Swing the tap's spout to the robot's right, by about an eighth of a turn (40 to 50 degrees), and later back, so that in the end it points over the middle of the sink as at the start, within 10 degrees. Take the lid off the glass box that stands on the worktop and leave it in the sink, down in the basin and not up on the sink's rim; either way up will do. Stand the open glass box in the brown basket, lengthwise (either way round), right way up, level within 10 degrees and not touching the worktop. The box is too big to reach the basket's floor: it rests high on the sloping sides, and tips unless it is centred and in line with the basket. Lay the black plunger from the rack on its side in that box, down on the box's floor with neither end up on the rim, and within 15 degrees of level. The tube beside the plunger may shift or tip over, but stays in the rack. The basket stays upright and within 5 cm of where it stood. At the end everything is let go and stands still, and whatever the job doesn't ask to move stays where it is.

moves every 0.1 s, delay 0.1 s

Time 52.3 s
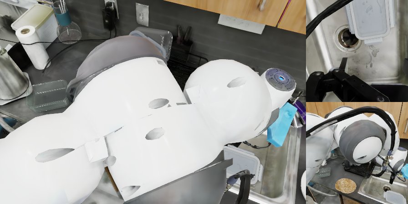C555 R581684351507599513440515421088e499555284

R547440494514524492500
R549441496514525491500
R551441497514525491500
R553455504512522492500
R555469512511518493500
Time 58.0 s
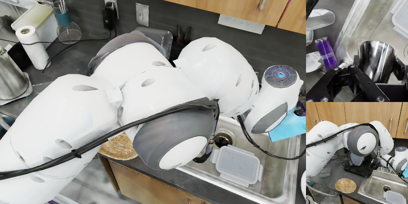C555 R611683358542590511410543494055e498566306

R441500497503520503490
R440500500504521502490
R442500503505520502490
R444500504505519502490
R454500504505514502490
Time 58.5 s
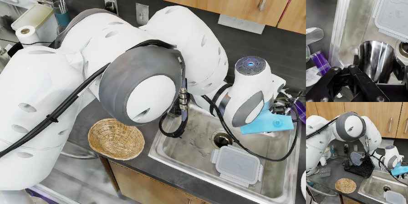C555 R598683358543590501411543513055e488560315

R459500506505511502490
R463500506505510502490
R464500506504509502490
R466500507504508502490
R468500506504507502490
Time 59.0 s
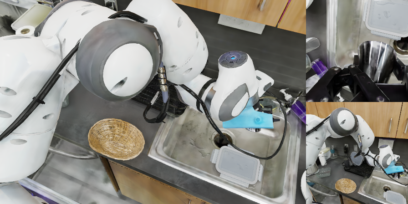C555 R589683359544590496414543527055e480557321

R470500506504506502490
R471500506503506503490
R471500506503506503490
R472500506503505503490
R475500505503504503490
